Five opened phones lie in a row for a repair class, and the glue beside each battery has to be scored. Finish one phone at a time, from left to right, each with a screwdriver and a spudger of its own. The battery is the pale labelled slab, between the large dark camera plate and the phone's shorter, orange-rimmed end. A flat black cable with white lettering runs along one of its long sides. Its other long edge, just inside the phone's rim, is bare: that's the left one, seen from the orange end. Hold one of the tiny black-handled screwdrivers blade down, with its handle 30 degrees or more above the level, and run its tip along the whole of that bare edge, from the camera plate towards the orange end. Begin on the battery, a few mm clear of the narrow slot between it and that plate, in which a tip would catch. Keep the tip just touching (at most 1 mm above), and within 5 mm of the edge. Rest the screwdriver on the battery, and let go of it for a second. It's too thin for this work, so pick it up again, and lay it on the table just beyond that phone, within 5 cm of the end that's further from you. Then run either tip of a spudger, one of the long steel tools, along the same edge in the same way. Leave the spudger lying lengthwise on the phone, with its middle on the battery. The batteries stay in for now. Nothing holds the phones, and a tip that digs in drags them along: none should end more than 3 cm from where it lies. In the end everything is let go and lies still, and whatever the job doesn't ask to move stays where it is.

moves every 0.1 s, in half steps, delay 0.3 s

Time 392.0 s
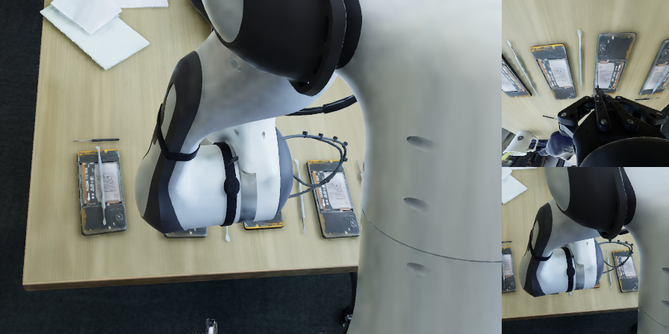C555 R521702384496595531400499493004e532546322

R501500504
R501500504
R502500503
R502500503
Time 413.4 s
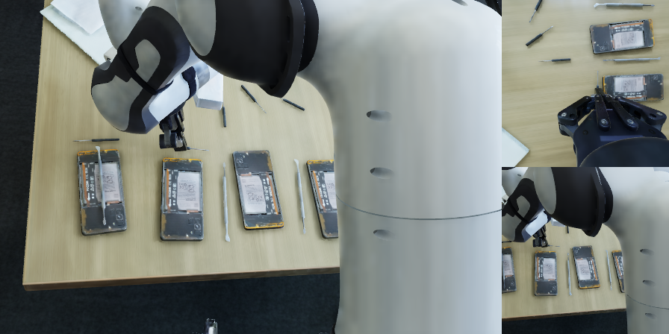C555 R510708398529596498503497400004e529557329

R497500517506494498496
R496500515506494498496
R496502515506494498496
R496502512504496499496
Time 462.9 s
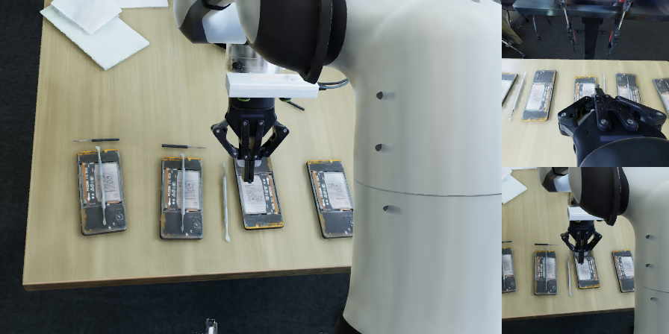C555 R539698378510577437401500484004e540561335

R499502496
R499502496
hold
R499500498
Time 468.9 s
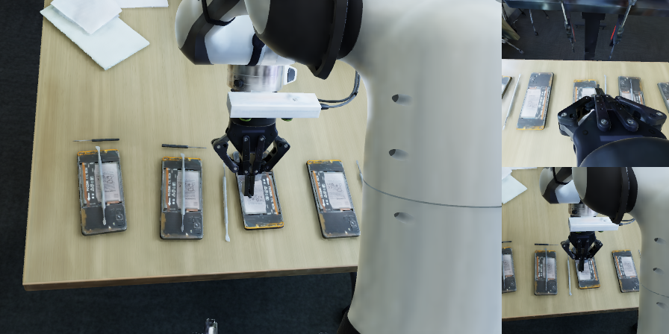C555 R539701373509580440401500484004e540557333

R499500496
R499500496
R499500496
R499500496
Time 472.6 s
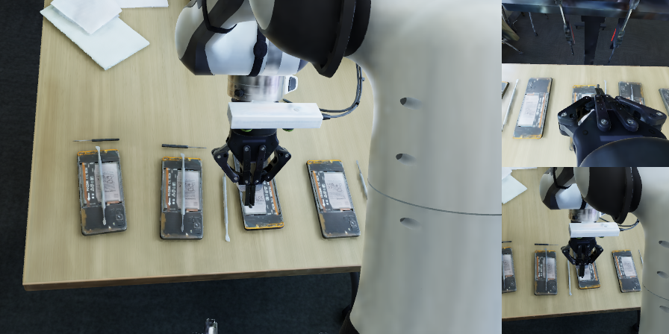C555 R540701368509580440401499484004e540555331

hold
R502498496
hold
R502500496
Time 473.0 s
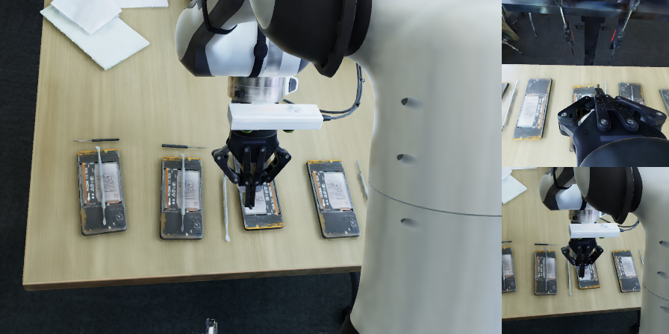C555 R540701368509580440401499484004e541554331

hold
R503500498
R503500498
R503500498
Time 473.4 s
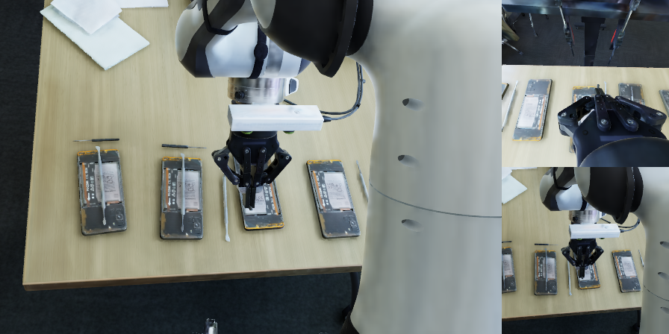C555 R540701367509580440401499484004e541554331

R502500496
R502500496
R502498496
R502498496
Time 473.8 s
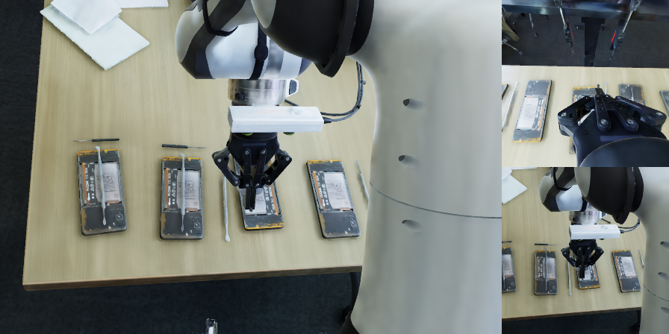C555 R540701367509580440401499484004e541554331

hold
R503500498
R503500498
hold
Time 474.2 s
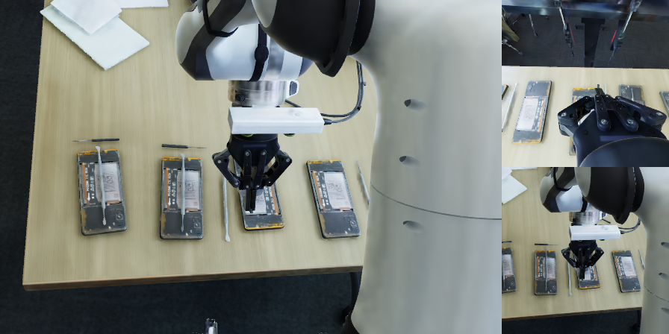C555 R540701366509580440401499484004e541554330

R503500498
R503500498
R502500496
R502500496
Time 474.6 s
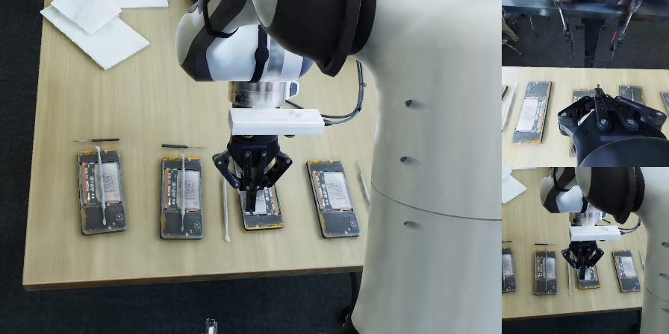C555 R540701365509580440401499484004e541553330

R502500496
R502500496
hold
R502500496
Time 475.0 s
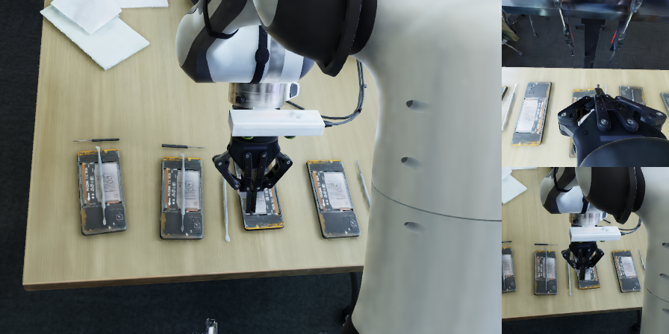C555 R540701365509580440401499484004e541553330

hold
R502500496
hold
R502498496
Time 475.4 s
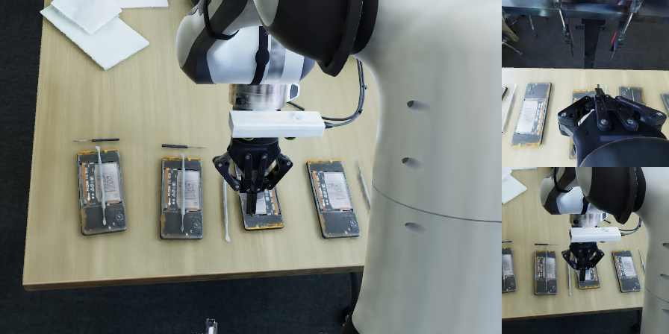C555 R540701364509580440401499484004e541553330

R502498496
R502500496
hold
R502500496
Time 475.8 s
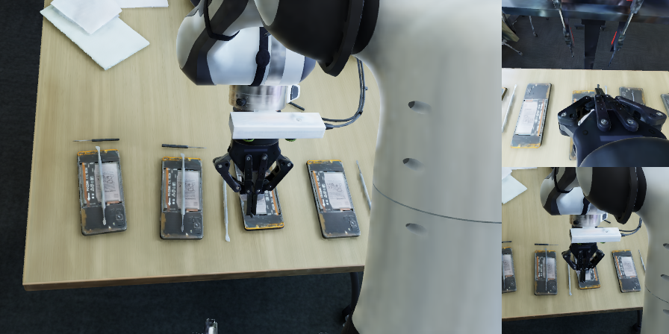C555 R540701364509580440401499484004e541552330

hold
hold
hold
hold
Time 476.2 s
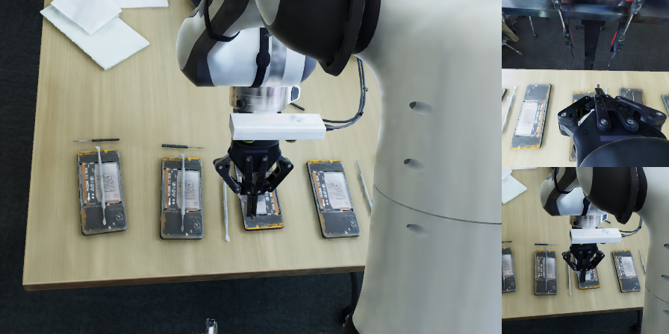C555 R540701363509580440401499484004e541552330

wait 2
R502500499
hold
R501500497
R499500496
R499500496
R499500496
R499500496
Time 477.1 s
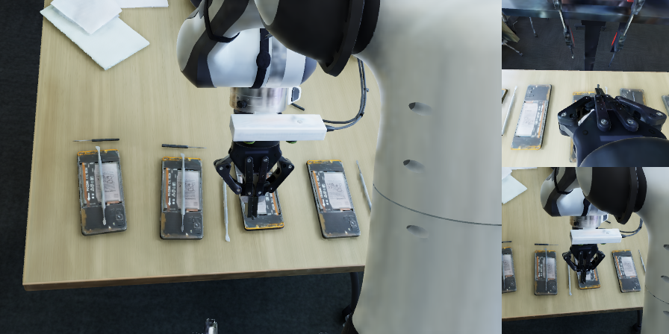C555 R541700363509580440401500484004e541552329

R499500496
R501500497
R501500497
R501500497
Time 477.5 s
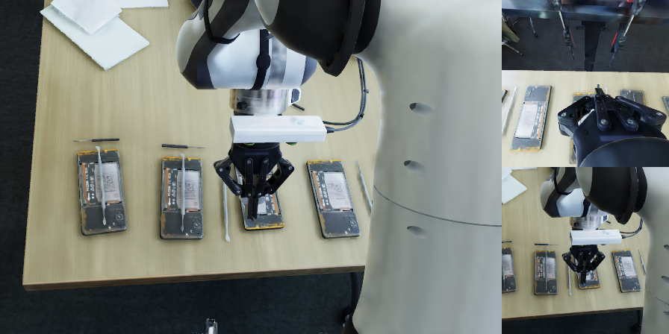C555 R541701362510580440401500484004e541552329

R499500496
R499500496
R499500496
R499500496
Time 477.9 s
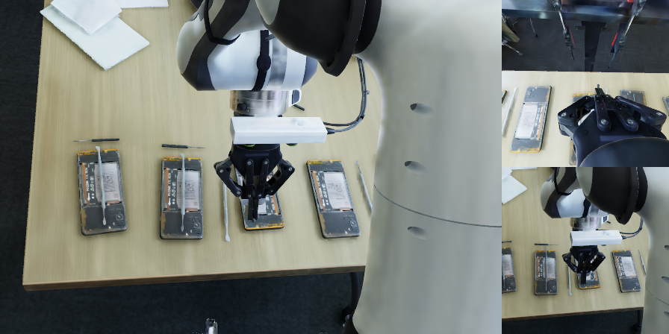C555 R541701362510580440401500484004e541551329

R499500496
R501500497
R501500497
R501500497
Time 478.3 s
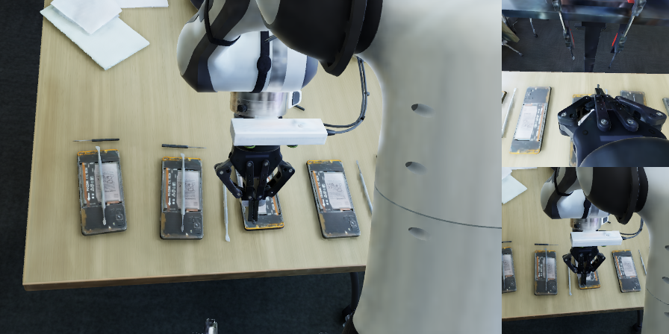C555 R541701361510580440401500484004e541551329

R499500496
R499500496
R499500496
R499500496
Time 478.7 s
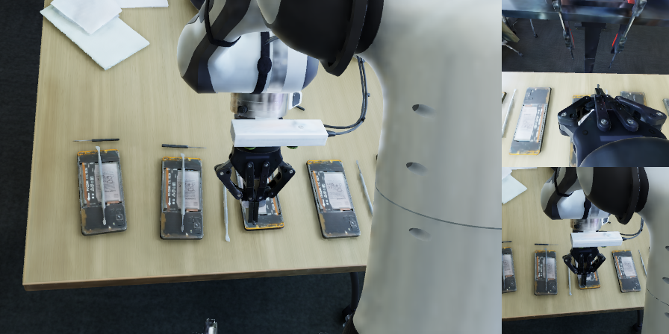C555 R541701361510580440401500484004e541551329

R499500496
hold
R499500496
hold
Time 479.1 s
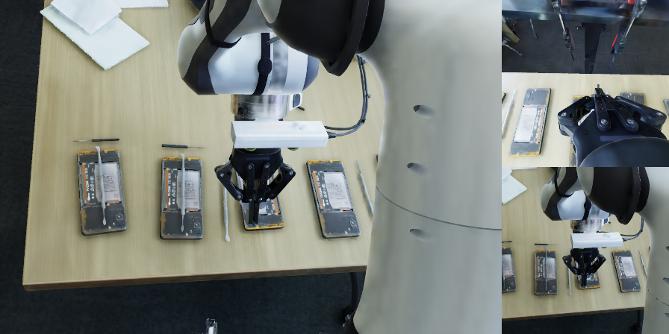C555 R541701360509580440401500484004e541551328

R499500496
hold
R499500496
hold
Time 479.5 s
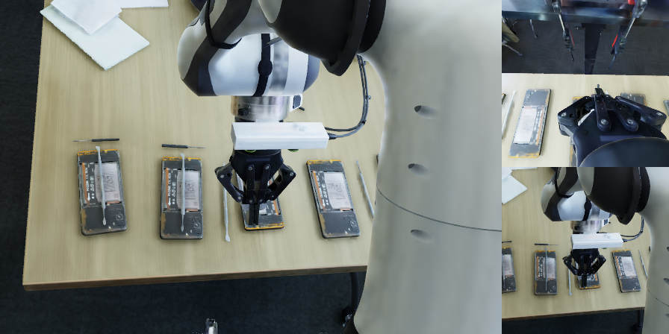C555 R541701359509580440401500484004e541550328

R499500496
hold
R499498496
hold
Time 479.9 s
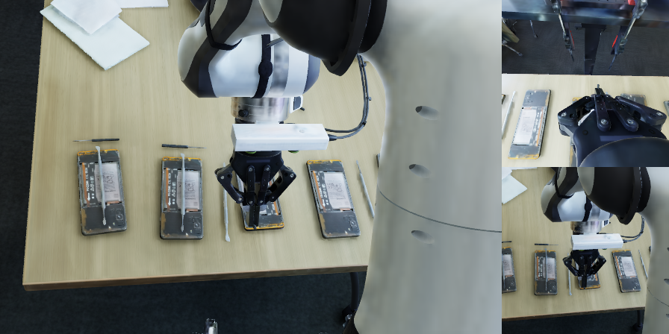C555 R541701359509580440401500484004e541550328

R501500497
R501500497
R501500497
R499500496
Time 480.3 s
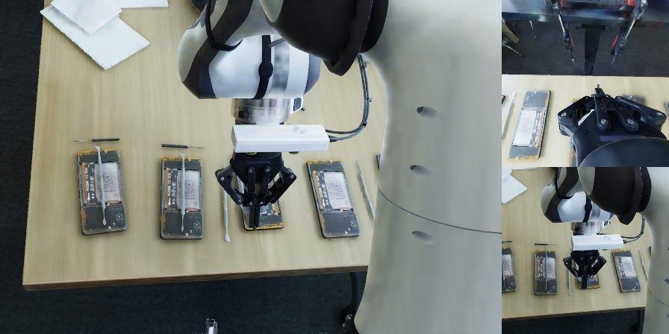C555 R542700358509580440401500484004e541550328

hold
R499500496
hold
R501500497
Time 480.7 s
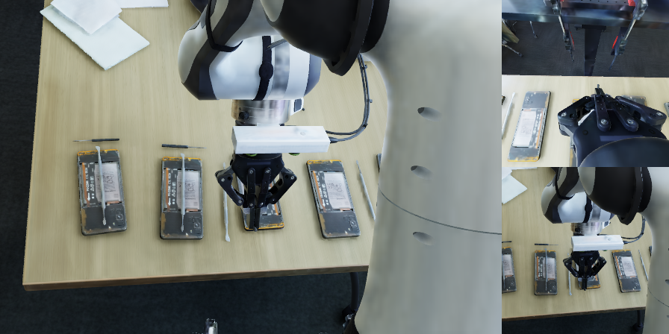C555 R542701358509580440401500484004e541550328

R501500497
R501500497
R499500496
hold
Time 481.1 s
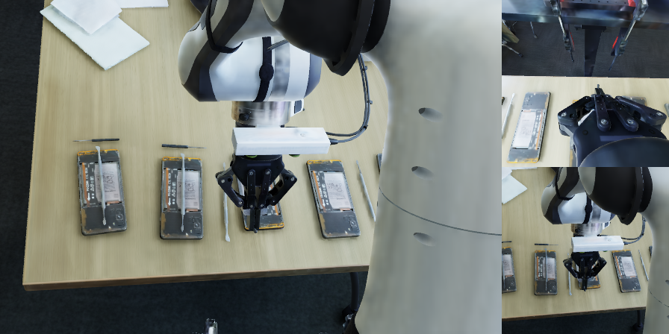C555 R542701357509580440401500484004e541549327

R501500497
R501500497
R501500497
R499498496
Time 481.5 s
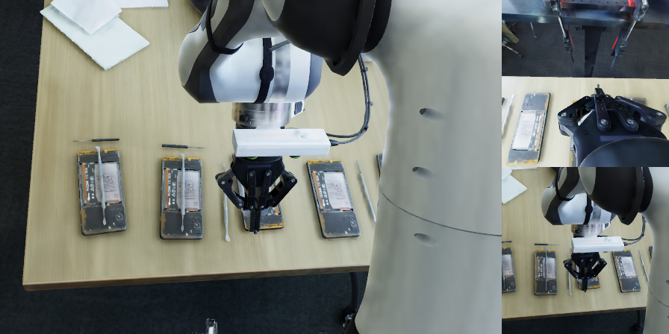C555 R542701357509580440401500484004e541549327

hold
R501500497
hold
hold
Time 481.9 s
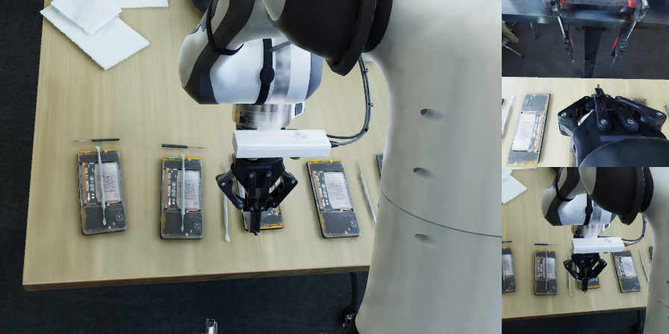C555 R542701356509580440401500484004e541549327

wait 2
R499488506503500501496
R499476510506500501496
R502476521522500504496
R504480528538500506496
R507490532549500508496
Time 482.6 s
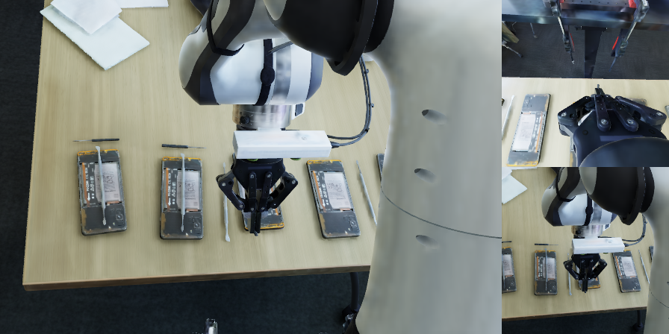C555 R542700356509580441401500484004e541548326

R507496532552500509496
R507506532554500509496
R506514534555502511496
R507524536553502511496
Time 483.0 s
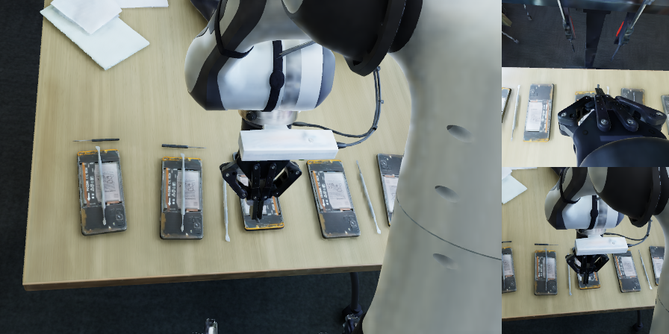C555 R543699363507590458401500483004e542543322

R508530538551502512496
R506536534537502509496
R504542531522502507496
R498538523508502504496
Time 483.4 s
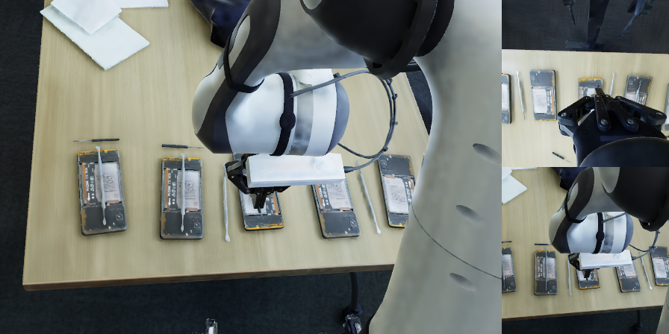C555 R544702370503599487401501483004e544539318

R493534519
R491528516
R488524515
R490522514
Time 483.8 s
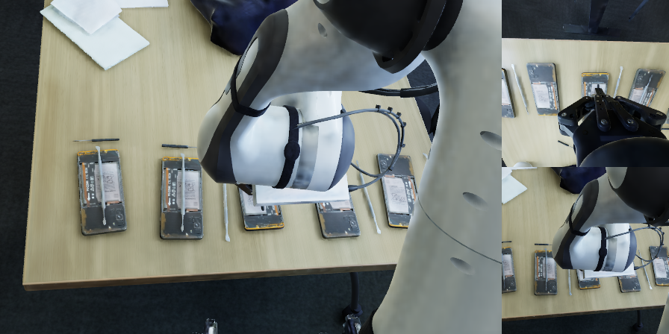C555 R546704372501600500401501484004e546541320

R490522514
R492522513
R492522513
R492522510
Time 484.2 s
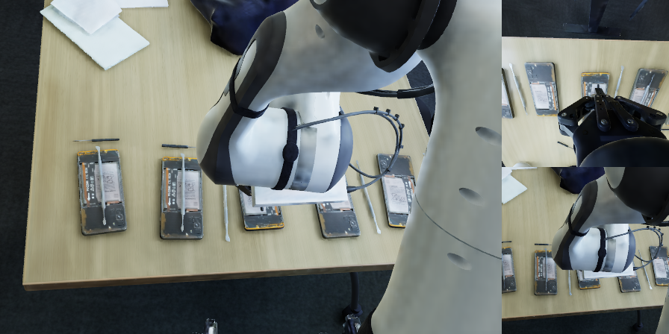C555 R546705373501600500401501483004e546542322

R496518508
R498512504
R499506503
R498504501
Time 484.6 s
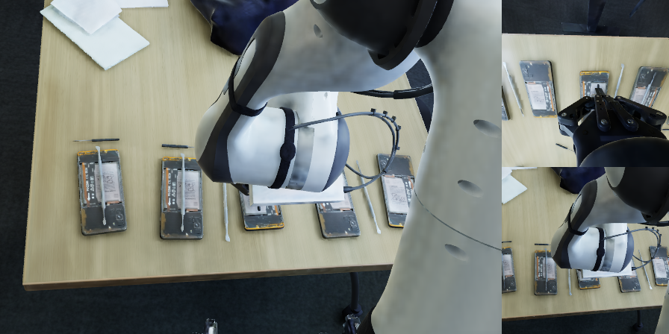C555 R545707374500600500401500484004e546543323

hold
hold
hold
hold
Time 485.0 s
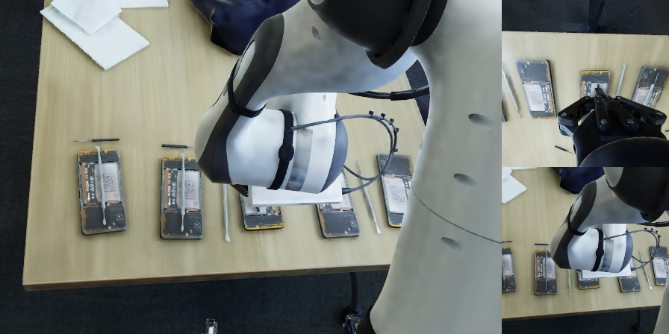C555 R545709374500600499401500484004e547545324

hold
R500498500500500500516
R500498500500500500516
R500498500500500500515
R500498500500500500505
hold
